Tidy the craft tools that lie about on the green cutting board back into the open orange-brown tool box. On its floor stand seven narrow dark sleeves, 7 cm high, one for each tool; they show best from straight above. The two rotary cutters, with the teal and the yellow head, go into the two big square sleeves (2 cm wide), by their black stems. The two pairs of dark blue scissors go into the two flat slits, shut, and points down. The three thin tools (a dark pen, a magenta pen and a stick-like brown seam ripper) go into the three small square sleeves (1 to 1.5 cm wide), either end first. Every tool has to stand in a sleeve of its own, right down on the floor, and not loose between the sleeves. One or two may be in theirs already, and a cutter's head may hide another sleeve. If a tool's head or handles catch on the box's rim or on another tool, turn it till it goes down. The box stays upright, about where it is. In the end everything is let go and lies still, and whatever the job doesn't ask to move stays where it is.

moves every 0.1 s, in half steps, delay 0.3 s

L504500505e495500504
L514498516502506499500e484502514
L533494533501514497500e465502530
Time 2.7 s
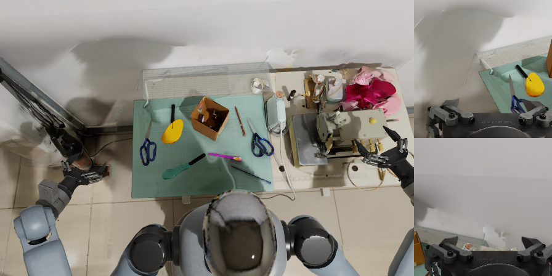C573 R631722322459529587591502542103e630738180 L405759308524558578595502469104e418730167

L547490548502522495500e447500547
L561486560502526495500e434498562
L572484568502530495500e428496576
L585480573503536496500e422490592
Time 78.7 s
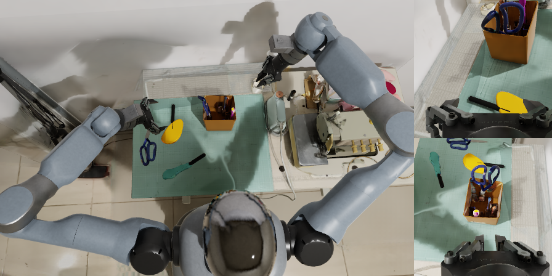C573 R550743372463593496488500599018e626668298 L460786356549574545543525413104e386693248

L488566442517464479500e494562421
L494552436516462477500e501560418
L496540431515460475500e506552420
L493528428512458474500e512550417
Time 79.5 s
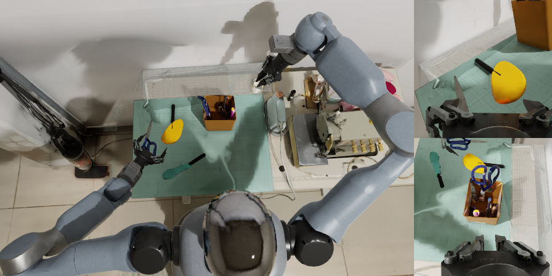C573 R550743372463593496488500599018e626668298 L451807336530544585588523457104e385716217

L481500432503458479500e526524437
L479498437502462481500e525520446
L482500444501466484500e523514454
L485498454500472487500e519512465
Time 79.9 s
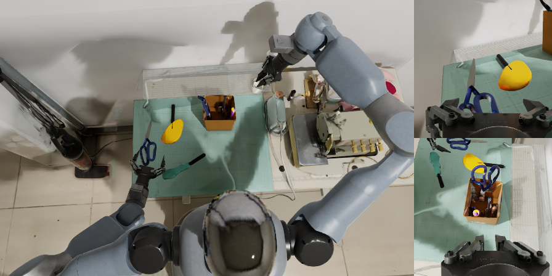C573 R550743372463593496488500599018e626668298 L446807323507537593599510489104e389722203

L490498465499480489500e514506473
L495498480500490496500e509502482
L500500491e505502491
hold
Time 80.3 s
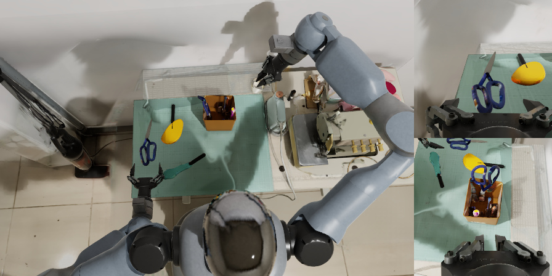C573 R550743372463593496488500599018e626668298 L442807313491537592600501509104e393725196

hold
hold
hold
L500506509499500498467
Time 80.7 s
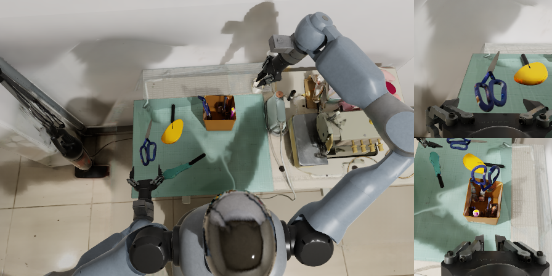C573 R550743372463593496488500599018e626668298 L442807312490537592599501510104e394726194

L499510521500500500467
L496512529500500500474
L495512522500498500491
L496510524
L497512526
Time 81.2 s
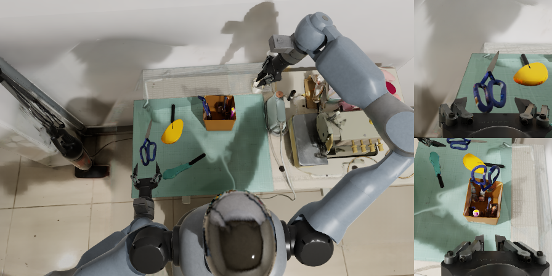C573 R550743372463593496488500599018e626668298 L442808315490537592599500510073e394728194

L496512529
L497512521
L496512524
L497512526
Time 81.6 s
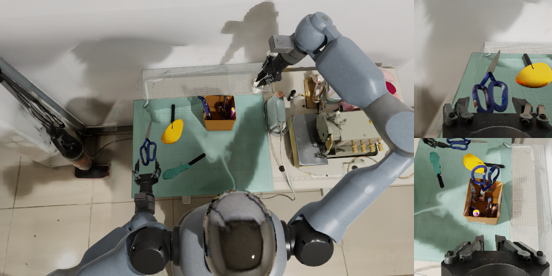C573 R550743372463593496488500599018e626668298 L442810320490537592599500511072e396734195

L495510527
L495510522
L496508520
L496506511500500500460
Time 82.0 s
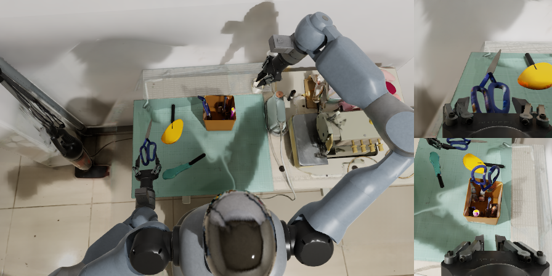C573 R550743372463593496488500599018e626668298 L441812325490537592599500511072e397738196

L498502505500500500460
L498502501500500500460
L498502501500500500460
L498502501500500500460
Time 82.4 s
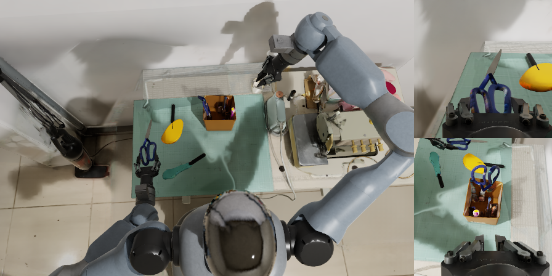C573 R550743372463593496488500599018e626668298 L441813327490537592599500511065e398741196

L498492501
L498482501
L500472500
L503466501
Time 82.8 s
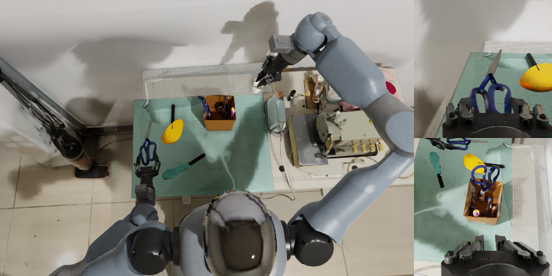C573 R550743372463593496488500599018e626668298 L441813327490537592599500511065e397740196

L503466501
L503466501
L503474501
L503486501
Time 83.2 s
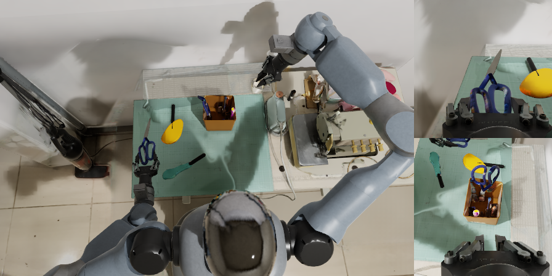C573 R550743372463593496488500599018e626668298 L440808327490537592599500511065e395736197

L501494502
hold
hold
hold
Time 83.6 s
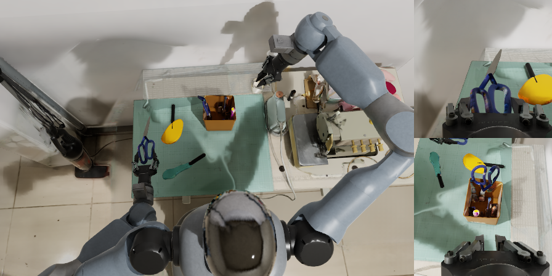C573 R550743372463593496488500599018e626668298 L441805327490537592599500511065e394734198

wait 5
L503496505501502502490e499498503
L509480520504510505490e493494512
L520456543511520508490e487488524
L532434562516528515490e479482536
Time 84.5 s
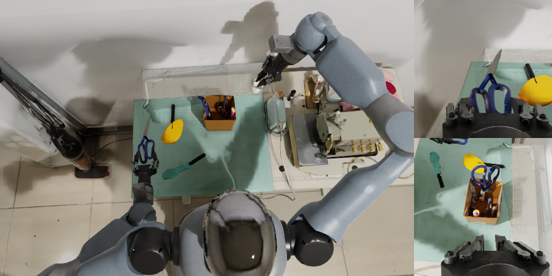C573 R550743372463593496488500599018e626668298 L441805327490537592599500511065e393733199

L545416576518536520490e474476548
L557400584522544523490e472466558
L570386582523550529490e471456565
L583382573523554535490e472446571
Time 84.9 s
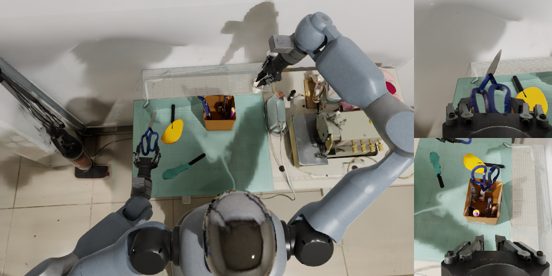C573 R550743372463593496488500599018e626668298 L448793338506529596599509492065e390729206

L596376563523558540490e476438576
L602382547522560547490e481428577
L604386533522562551490e487418579
L603398516519560555490e495410578
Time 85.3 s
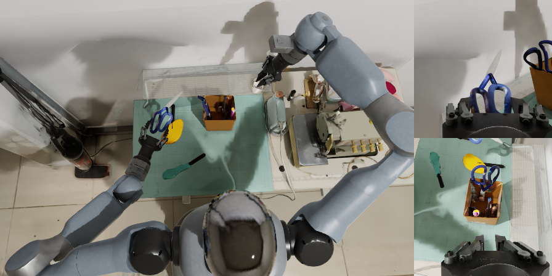C573 R550743372463593496488500599018e626668298 L466771352538520590584535458065e385718219

L596414501517556560490e505404575
L582420492517552565490e512398567
L570428485516548567490e522396560
L556438478515542568490e530394554
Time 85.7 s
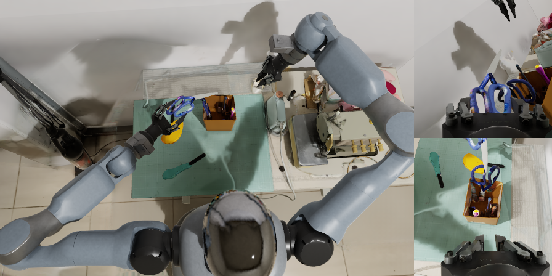C573 R550743372463593496488500599018e626668298 L487752354564531570539566436065e384701235

L542442476516536567490e538396544
L529444477516530566490e546398536
L520448477515524564490e549402530
L511448477515520559490e552410522
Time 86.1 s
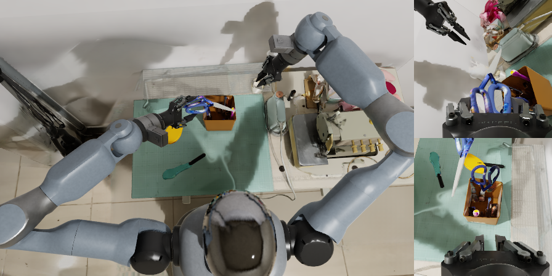C573 R550743372463593496488500599018e626668298 L499740349563557553482577439065e389680246

L507450477513514556490e553418515
L502450481515510550490e553426510
L502452481514508544490e550436503
L499458483511506537490e544448499
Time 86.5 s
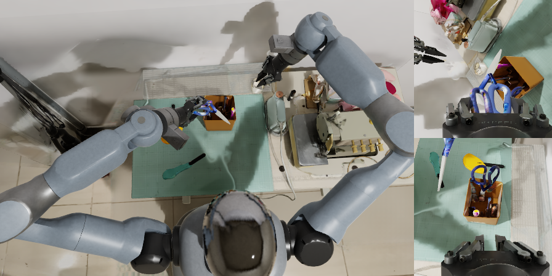C573 R550743372463593496488500599018e626668298 L502732343541576551441564450065e399661252

L498464487509504529490e537460498
L498472492509502518490e525472497
L498482496505500511490e514484498
L498490501e506494499
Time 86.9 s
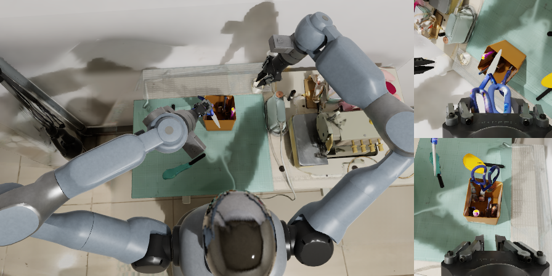C573 R550743372463593496488500599018e626668298 L502724339522581555423549458065e408650253

L499494503
L498496505
L497496504
L497496504
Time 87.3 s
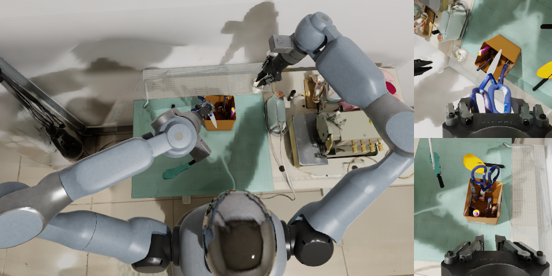C573 R550743372463593496488500599018e626668298 L502722338518581556421546459065e411647254

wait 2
L499504512502500504490e508498512
L503518539504500514490e528490544
L514538567509500524490e557484588
L537556587512504530490e583492624
L566570588512510530490e599510644
L593578580512514525490e607532646
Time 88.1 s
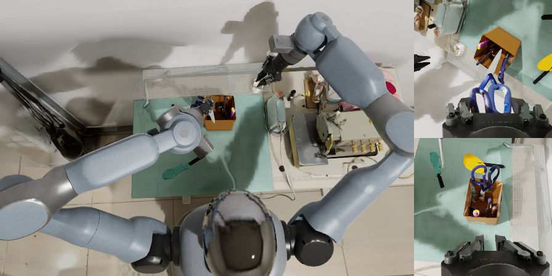C573 R550743372463593496488500599018e626668298 L502725346510579560417540461065e418647263

L610578559510516517490e602548631
L603568535509516509490e584552602
L570544518504510503490e551538562
L529520504e520516524
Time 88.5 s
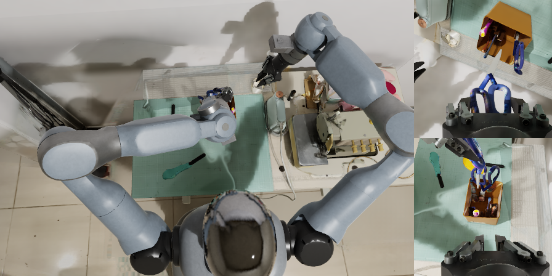C573 R550743372463593496488500599018e626668298 L519739363501573568408527473065e435649287

L508502503
hold
hold
hold
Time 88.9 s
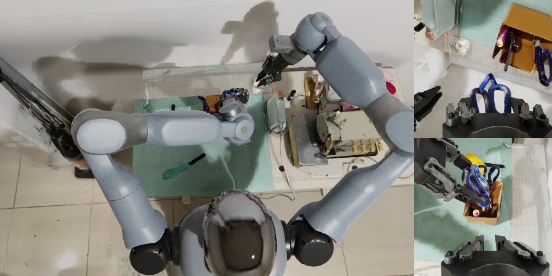C573 R550743372463593496488500599018e626668298 L527744365503572569406526477065e444655297

hold
L498512496
L495522494501502497490
L491530491
L489530492
L492526493499502498490e484524512
L493522494e481526511
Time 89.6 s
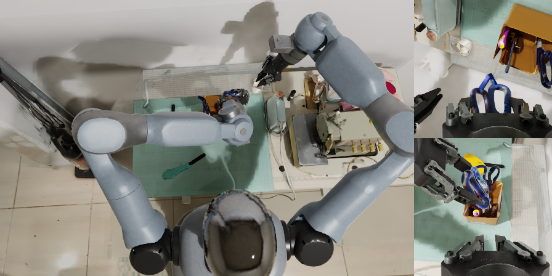C573 R550743372463593496488500599018e626668298 L527747364505572570406527478065e443656298

L492520493
L497516495
L496516497
L497516499
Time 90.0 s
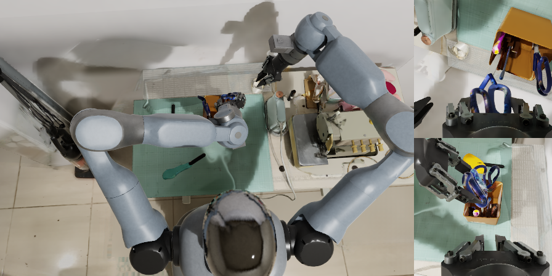C573 R550743372463593496488500599018e626668298 L526751363506572569406528479065e441660300

L497516499e493520512
L497514499e493524512
L498514496499500498490
L499510498
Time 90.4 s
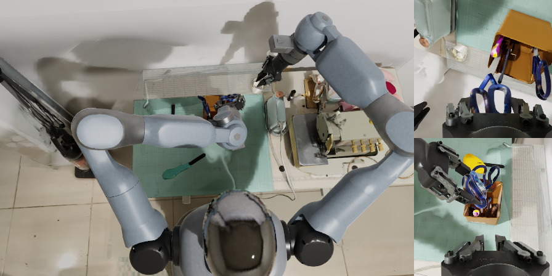C573 R550743372463593496488500599018e626668298 L525754364506571570406528479065e440661301

L496512497
L497512499
L497514499
L497512499e493524512
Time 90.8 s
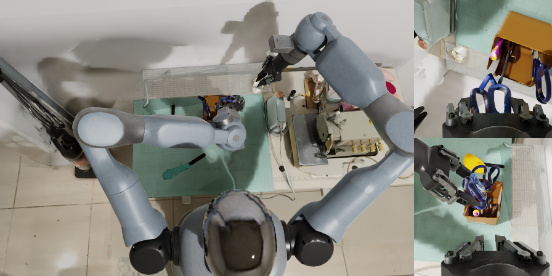C573 R550743372463593496488500599018e626668298 L526756363506572570407529479065e440664303

L496512497e491528513
L498514496
L499512498
L497510499
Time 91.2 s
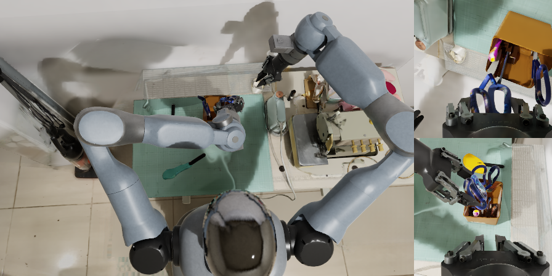C573 R550743372463593496488500599018e626668298 L525758363506571570407529479065e439667304

L497506499
L499504498e496514506
Le496514506
L499504498
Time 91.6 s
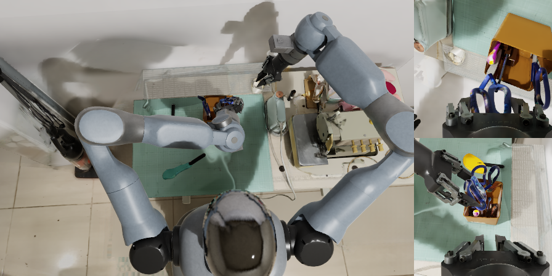C573 R550743372463593496488500599018e626668298 L525759363506572570407529479065e438669305

hold
hold
L497504499500498500490
L496510500
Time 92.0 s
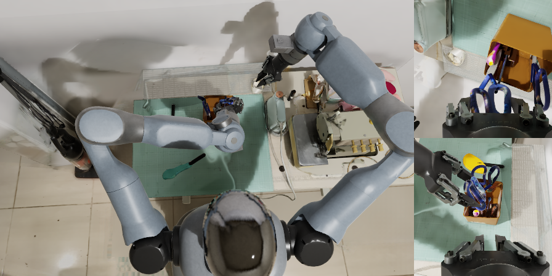C573 R550743372463593496488500599018e626668298 L525760363506572569407529479065e438670305

L497516499
L497522499
L500524500e499534516
L502526499e500538518
L501526497
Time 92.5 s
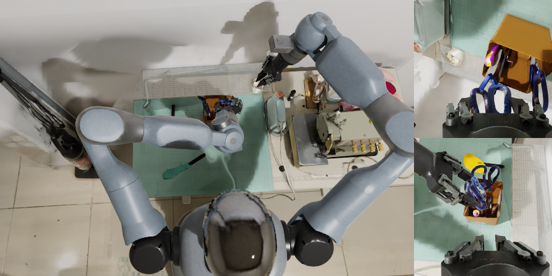C573 R550743372463593496488500599018e626668298 L524762363506572570407529478065e438672306

L500516500
L498516501
L501516502501502502490e494528510
L500518500e491534509
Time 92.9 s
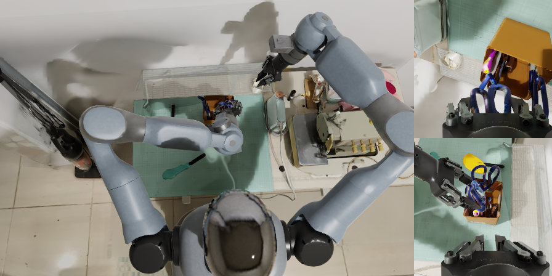C573 R550743372463593496488500599018e626668298 L524766363506572569407529478065e438677308

L500518500497502499490
L499514503
L499510503498502501490
L499510503
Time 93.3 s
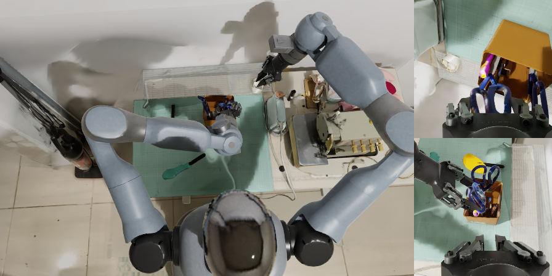C573 R550743372463593496488500599018e626668298 L524770363506572569406528479065e437680310

L499512503500502500490e488526503
L499510503e486528504
L497510499497502499490
L501508502498504501490
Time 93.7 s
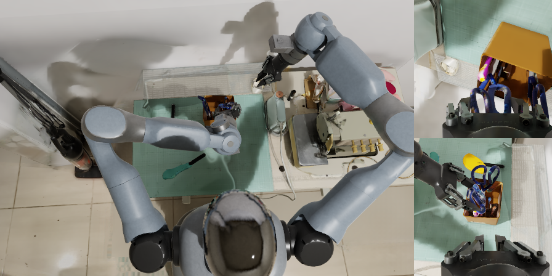C573 R550743372463593496488500599018e626668298 L524772364507572569406528481065e436683310

L499510503500504500490
L501510502500504500490
L496512502498504501490e485524501
L498510501e484528499
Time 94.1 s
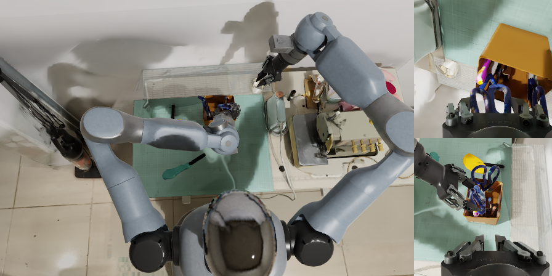C573 R550743372463593496488500599018e626668298 L524773364509573568405528483065e434686310

L498512501497502499490
L501508502
L499504503
hold
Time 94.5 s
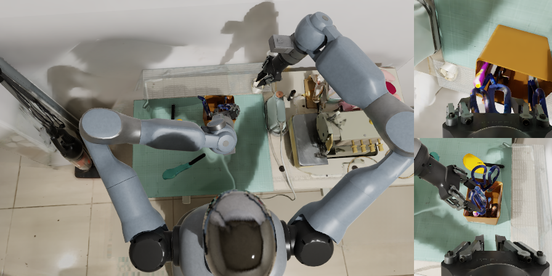C573 R550743372463593496488500599018e626668298 L524776364510574567405527485065e432689310

hold
hold
L499500503500502500514
L499500503500502500512
L499500503500500500510
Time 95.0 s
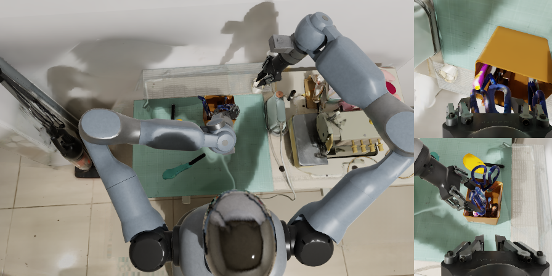C573 R550743372463593496488500599018e626668298 L524776364511574567405527485064e431690310

hold
hold
hold
hold
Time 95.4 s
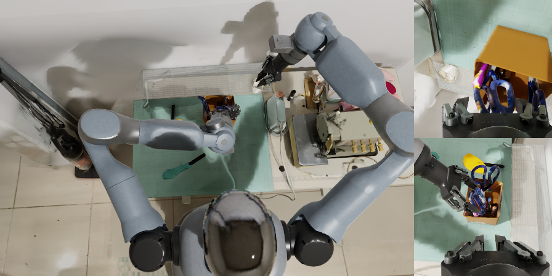C573 R550743372463593496488500599018e626668298 L523776364511574567405527485074e431690310

L500490491
L499482483
L499476478
L497482484
L497482484
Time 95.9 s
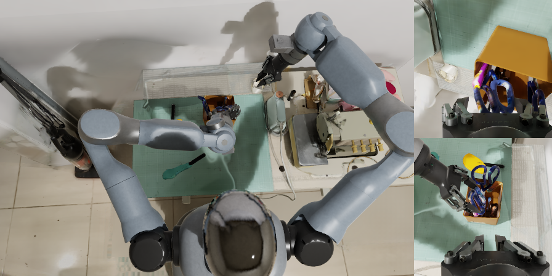C573 R550743372463593496488500599018e626668298 L524775363511574566405527486074e431689309

L493480481
L495476480
L497476479
L497476479
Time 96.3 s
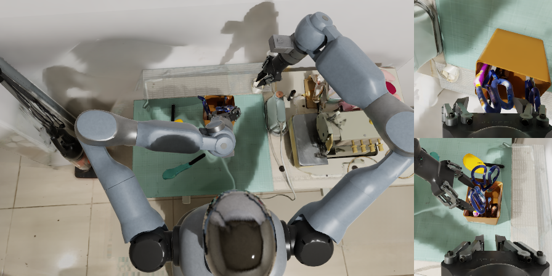C573 R550743372463593496488500599018e626668298 L523771359511574566405527486074e430687308

L497484488
L497494495
hold
hold
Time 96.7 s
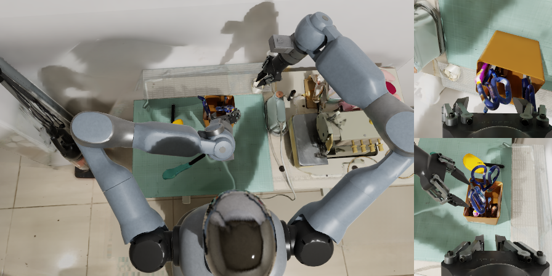C573 R550743372463593496488500599018e626668298 L523767356511574566405527486074e429685307

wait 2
L498494501503502501500e497490495
L496486506507512506500e495468485
L491476509512524512500e490440469
L482470504515532517500e486414451
L473468495515536522500e486398433
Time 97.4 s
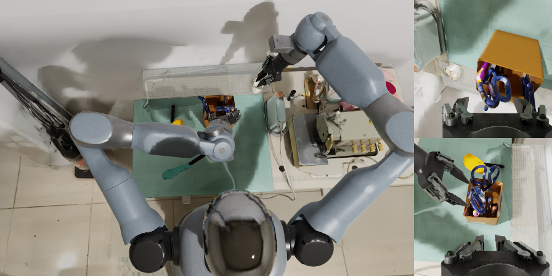C573 R550743372463593496488500599018e626668298 L522766356513572568404526490074e428680304

L463472482509538524500e485392416
L453480467502538523500e483394399
L444488451496532520500e483402389
L439494440492526515500e486416385
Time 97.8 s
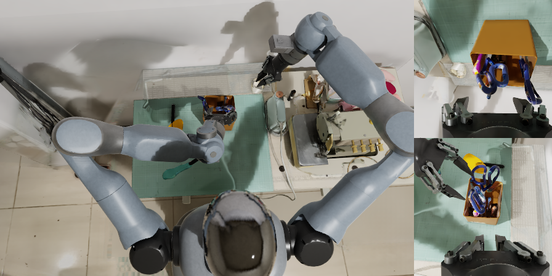C573 R550743372463593496488500599018e626668298 L518760356521569570402513517074e425664293

L443498436489520510500e487434389
L451500439487514506500e490452403
L464500446489510505500e493468424
L477500466493506503500e496482453
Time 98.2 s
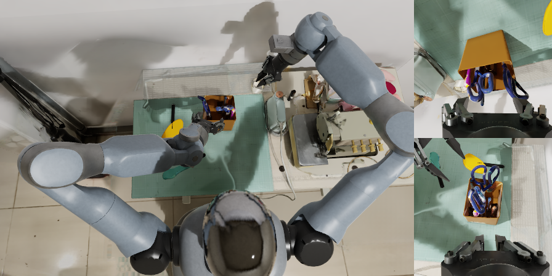C573 R550743372463593496488500599018e626668298 L508758345527575561407504536074e422647273

L491500486e498494481
L498500496
hold
hold
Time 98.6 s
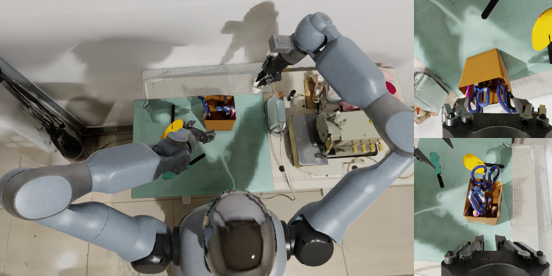C573 R550743372463593496488500599018e626668298 L503758337528578555409504540074e421642261

hold
L499508503498502501500e503500505
L492524517493506503500e516496519
L481548535483510510500e537492540
L464570550476512516500e558492561
L445582557471514518500e571496575
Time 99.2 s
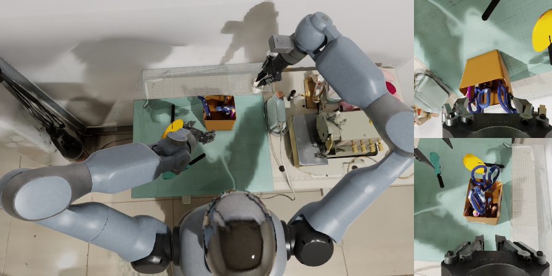C573 R550743372463593496488500599018e626668298 L503760338529580553410505543074e424641264

L421590553465512523500e580504581
L404586550462510527500e586512583
L398574542464508528500e587520581
L398556537466504527500e582524572
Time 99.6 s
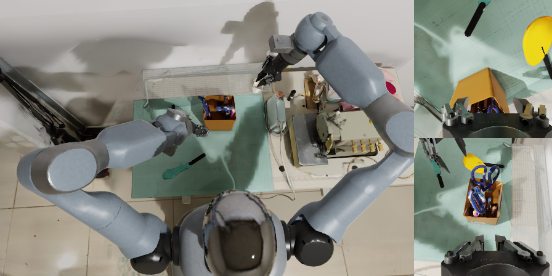C573 R550743372463593496488500599018e626668298 L493777345523593530414504551074e436641276

L412536528472500524500e573526561
L432520525481498520500e556524544
L459510517488500512500e535516528
L483504510496500506500e515508513
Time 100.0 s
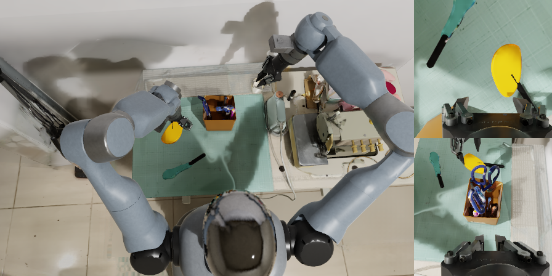C573 R550743372463593496488500599018e626668298 L474789350506600504416502554074e450644289

L494502505
hold
hold
hold
